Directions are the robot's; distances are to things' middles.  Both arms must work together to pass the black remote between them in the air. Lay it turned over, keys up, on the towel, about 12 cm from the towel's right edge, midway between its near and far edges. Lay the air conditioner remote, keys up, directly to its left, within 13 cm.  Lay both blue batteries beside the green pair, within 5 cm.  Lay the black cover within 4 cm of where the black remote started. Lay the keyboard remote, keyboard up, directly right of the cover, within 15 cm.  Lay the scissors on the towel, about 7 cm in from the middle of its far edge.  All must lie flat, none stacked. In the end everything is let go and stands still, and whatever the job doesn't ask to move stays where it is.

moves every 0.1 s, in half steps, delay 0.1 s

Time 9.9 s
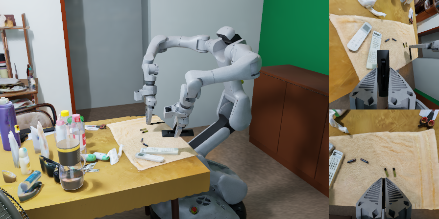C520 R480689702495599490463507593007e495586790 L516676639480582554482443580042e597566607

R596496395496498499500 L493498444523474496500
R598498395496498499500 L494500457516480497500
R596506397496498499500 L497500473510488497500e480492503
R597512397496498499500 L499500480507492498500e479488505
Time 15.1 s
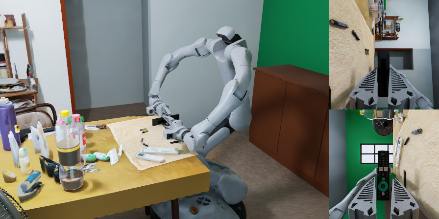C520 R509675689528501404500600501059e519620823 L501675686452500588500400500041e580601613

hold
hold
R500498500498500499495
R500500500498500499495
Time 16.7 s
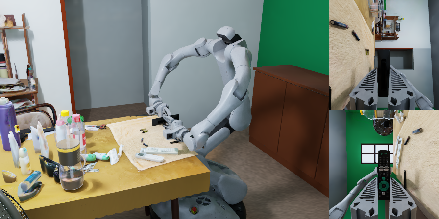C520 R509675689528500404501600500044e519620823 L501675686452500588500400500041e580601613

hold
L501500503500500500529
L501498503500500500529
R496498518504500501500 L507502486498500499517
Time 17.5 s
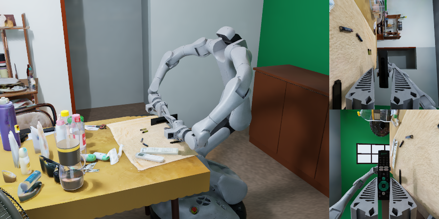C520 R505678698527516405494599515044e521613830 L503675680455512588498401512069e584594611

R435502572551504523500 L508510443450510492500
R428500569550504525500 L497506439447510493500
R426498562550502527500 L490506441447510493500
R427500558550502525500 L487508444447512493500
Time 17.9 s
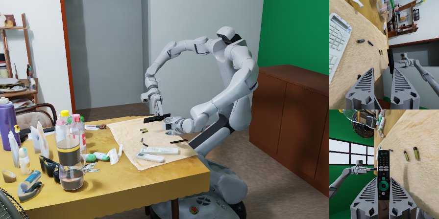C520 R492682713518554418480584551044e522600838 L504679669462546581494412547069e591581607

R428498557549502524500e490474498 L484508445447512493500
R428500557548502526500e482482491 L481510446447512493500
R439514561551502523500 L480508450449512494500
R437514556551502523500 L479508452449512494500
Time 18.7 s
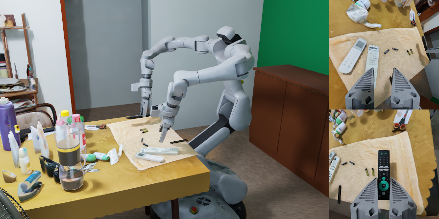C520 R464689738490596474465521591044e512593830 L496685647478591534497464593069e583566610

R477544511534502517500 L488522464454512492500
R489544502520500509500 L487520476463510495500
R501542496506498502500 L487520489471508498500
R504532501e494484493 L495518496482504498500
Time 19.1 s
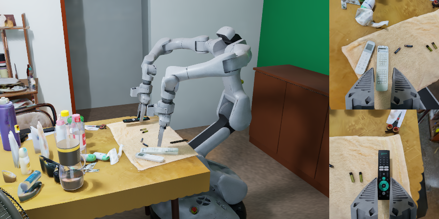C520 R459697740481598492465500594044e506594821 L495690640485599505503495600069e572564614

R504524501e493476495 L497512501488504498500
R483496489 L498506499494502500500
R489500494
R496504499
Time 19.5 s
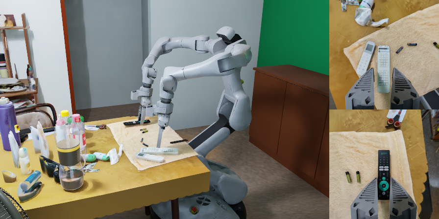C520 R460701741481598493465500594044e505592820 L494692641486599501505500600069e569564616

Re497488497 L500502496
Re496488499 L500502496
R493492495
R497496497
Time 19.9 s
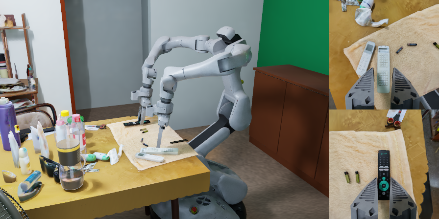C520 R460701741481598493464500593044e505591820 L494692640486599501504500600069e569564616

hold
hold
R501498498500500500514 L502520501
R501498498500500500509 L504540501
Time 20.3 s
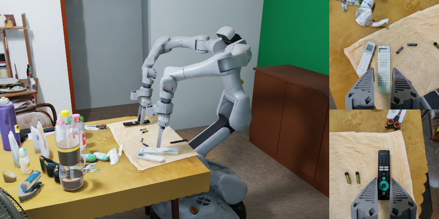C520 R459701741481598493465500594048e505590820 L494693640486599500504500600069e569565616

R502480501 L505546504
R500460504e498460506 L504542506
R480448537e508452524 L503530503
R455436558 L503522503
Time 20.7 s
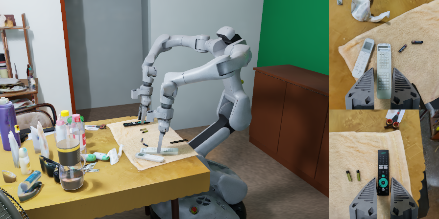C520 R459695743482598493465500593053e505587822 L495701640486599500504500600069e568568616

R455456575 L501512503
R456476578 L499508502
R470490559 L499504502
R480494542
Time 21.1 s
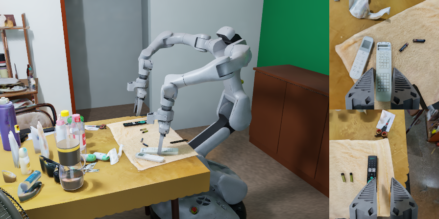C520 R451689756481598492465501594053e509583827 L495702640486599500504500600069e568569616

R491498520
R496500511e501490503
R498500506e500490500
R492494499
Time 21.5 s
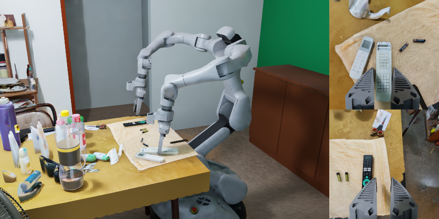C520 R451690758482598493465500594053e510582829 L495703640486599500504500600069e568569616

R494496500
R495498502
R495498502
R497500501
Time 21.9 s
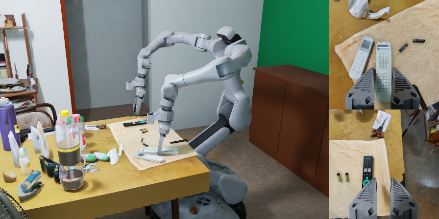C520 R451689759481598493465500594053e510582829 L495703640486599500504500600069e568569616

hold
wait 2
L500500500500500500495
L500500500500500500495
L500500500500500500494
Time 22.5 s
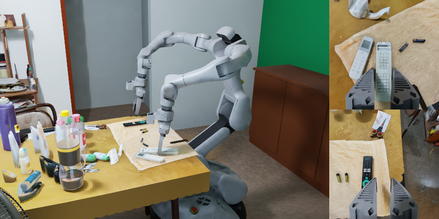C520 R450689759481598493465500594053e510582829 L495703640486599500504500600064e568569616

L500500500500500500494
L500500500500500500494
L500500500500500500494
L500500500500500500494
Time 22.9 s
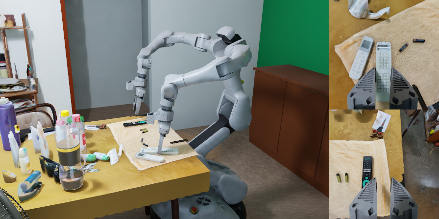C520 R450689759481598493465500594053e510582829 L495703641486599500504500600055e568569616

L500500500500500500494
L500500500500500500495
L500500500500500500495
L500500500500500500507
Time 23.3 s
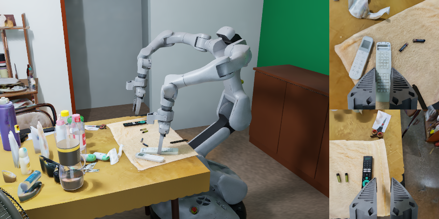C520 R450689759481598493465500594053e510582829 L495703641486599500504500600055e568569616

hold
hold
hold
L500482500
L499462502
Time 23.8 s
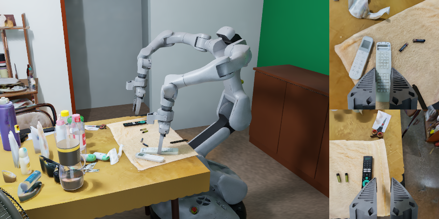C520 R450689759481598493465500594053e510582829 L495702641486599501504500600055e568568616

L505444521498514499500
L508434541498526499500
L517446576500542500500
L523464600502552501500
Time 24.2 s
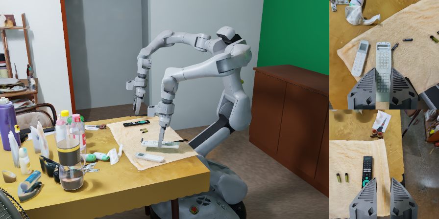C520 R450689759481598493465500594053e510582829 L497692649486599502521501598055e568564617

L531482614500556500500
L531490614500556500500
L532494616500556500500
L536498616499556497500
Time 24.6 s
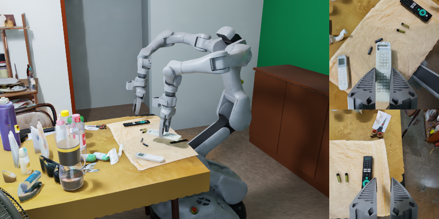C520 R450689759481598493465500594053e510582829 L502689671487599508556501583055e563563621

L536500618499556497500
L536502618500556500500
L535516609500554500500e446486559
L534530600499550497500e445486567
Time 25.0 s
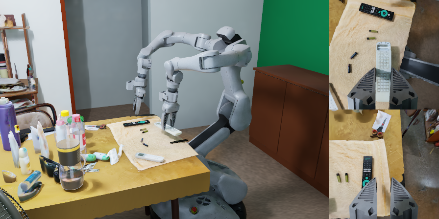C520 R450689759481598493465500594053e510582829 L509692694492599512583500555055e554563629

L511530568500536500500
L507536539500524500500
L505536515500512500500
L504528508e489500517
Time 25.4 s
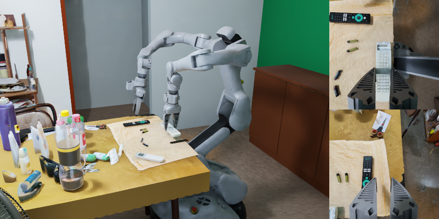C520 R450689759481598493465500594053e510582829 L511698703494599513592501538055e547563637

L499520502e493492514
L492508504
L497506501
L500506500
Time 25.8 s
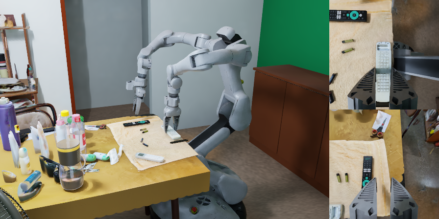C520 R450689759481598493465500594053e510582829 L511701704494599513593501538055e546563638

hold
L496500499e498492506
L494500498e498492506
L494496500
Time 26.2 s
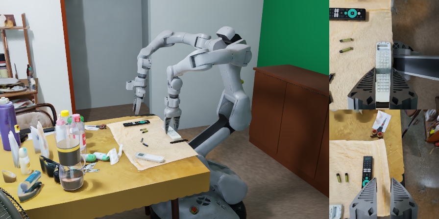C520 R450689759481598493465500594053e510582829 L511702703494599513593501538055e546564639

hold
hold
hold
hold
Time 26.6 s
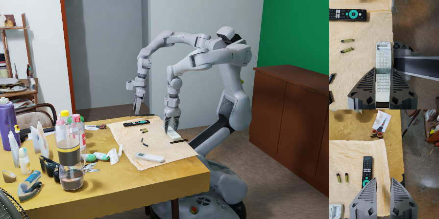C520 R450689759481598493465500594053e510582829 L511702703494599513593501538055e546563639

hold
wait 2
L500500500500500500514
L500498500500500500509
L500480500
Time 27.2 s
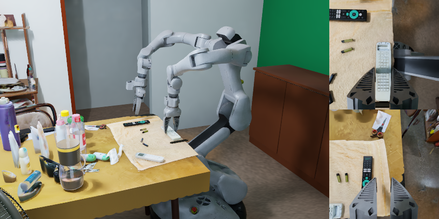C520 R450689759481598493465500594053e510582829 L511702703494599513593501538065e546562639

L500460500
L478446473500494500500
L458444446502488501500
L427462414501482503500
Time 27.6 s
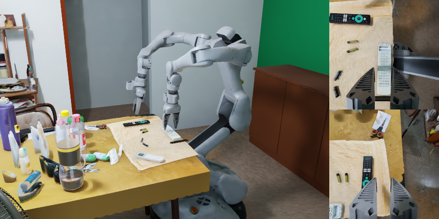C520 R450689759481598493465500594053e510582829 L508693700494599514591500541064e549558636

L414480398503480503500
L410494392503478503500
L409498394503478503500
L414502398503480503500
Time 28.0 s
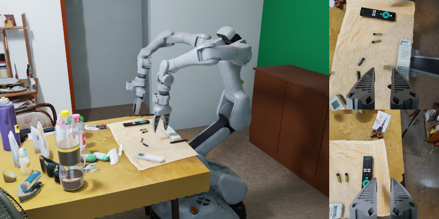C520 R450689759481598493465500594053e510582829 L490691679490598515584500554064e553556632

L420502404503482503500e505522487
L437506423503484503500e499526491
L454512438504486501500
L473514462503492499500
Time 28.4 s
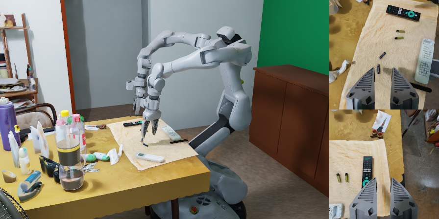C520 R450689759481598493465500594053e510582829 L477692663486598516577501563064e553559631

L485516477
L496512492
L501506496
L503504499
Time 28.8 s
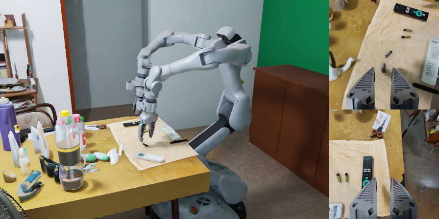C520 R450689759481598493465500594053e510582829 L474693660486598516576500565064e552561631

L503504499
L503504499
hold
hold
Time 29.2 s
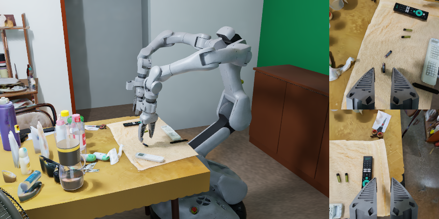C520 R450689759481598493465500594053e510582829 L475693660487598516576500565064e552561631

hold
L500502500500498500495
L500504500500498500495
L500508500499498502494
L500512500500498500494
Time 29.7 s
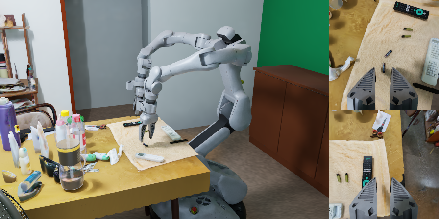C520 R450689759481598493465500594053e510582829 L474695660486598515576501565057e552562631

L503518503502496501494
L501522503502494501494
L502526505502494501494
L500528504500494500494
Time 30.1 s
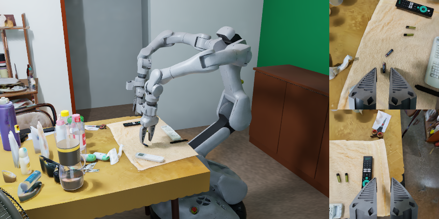C520 R450689759481598493465500594053e510582829 L475699660485598515574501567046e552564631

L500522504501496498494
L501516503501498498494
L501510503502500501494
L500508504502500501494
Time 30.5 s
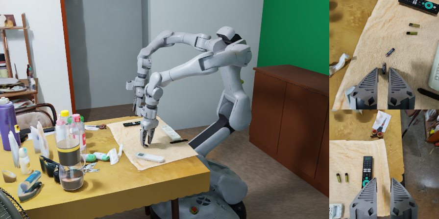C520 R450689759481598493465500594053e510582829 L475702660486598515573500568035e551567631

L500504500500500500494
L498502499500500500494
L498500499500500500494
L500500500500500500495
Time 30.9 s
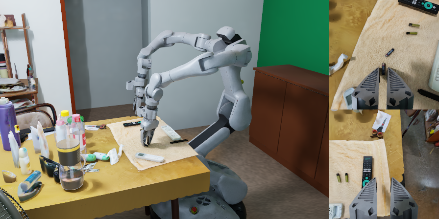C520 R450689759481598493465500594053e510582829 L475703660486598515573500568025e551567631

hold
hold
hold
L500500500500500500495
L500500500500500500495
